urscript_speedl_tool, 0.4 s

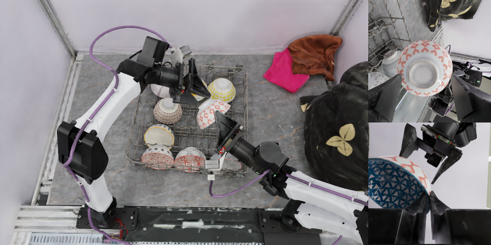R 84 688 393, -78 -12 62, -5 -96 -26, 6. L 37 694 466, 89 46 4, 46 -86 -22, 73. Camera 978, -2 88 48, 100 2 0

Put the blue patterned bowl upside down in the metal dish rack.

speedl(in_tool([0.001, -0.001, -0.001, 0.00, 0.01, -0.01]), a=5) # right
rq_move(255) # right
speedl(in_tool([-0.018, 0.002, 0.022, 0.00, -0.07, -0.01]), a=5) # left
rq_move(33) # left
